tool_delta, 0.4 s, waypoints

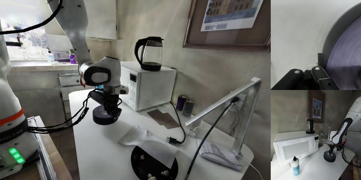R -115 397 528, -3 100 -1, -75 -2 67, 42. Camera 460, 2 37 93, 100 -6 0

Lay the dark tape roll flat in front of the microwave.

R480513527502498503460
